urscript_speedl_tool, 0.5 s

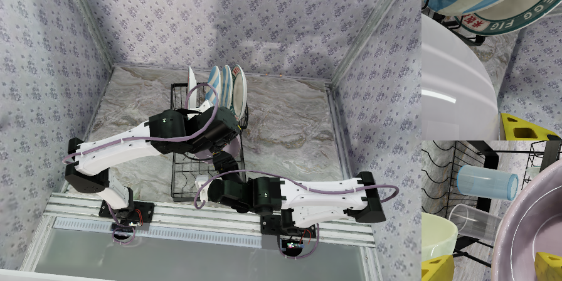R 37 711 320, -33 45 83, -21 -89 40, 55. L 70 592 366, 55 63 54, 61 -75 26, 7. Camera 947, 1 87 49, 100 -1 0

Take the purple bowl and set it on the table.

speedl(in_tool([0.000, 0.000, 0.000, 0.00, 0.00, 0.00]), a=5) # right
rq_move(107) # right
speedl(in_tool([0.000, 0.000, 0.000, 0.00, 0.00, 0.00]), a=5) # left
rq_move(255) # left
